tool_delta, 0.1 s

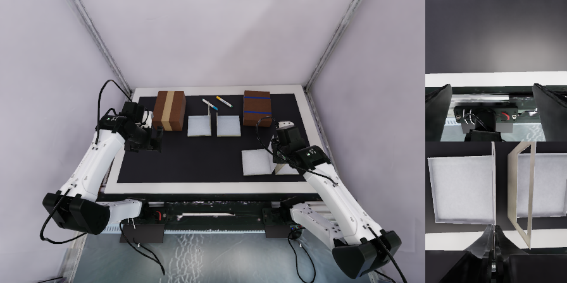R 248 687 319, 5 80 59, 100 -5 -1, 1. L -289 664 345, 0 94 33, 100 1 -2, 91. Camera 855, -2 87 49, 100 3 0

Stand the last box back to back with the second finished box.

R500497504503501501499 L500500500500500500501
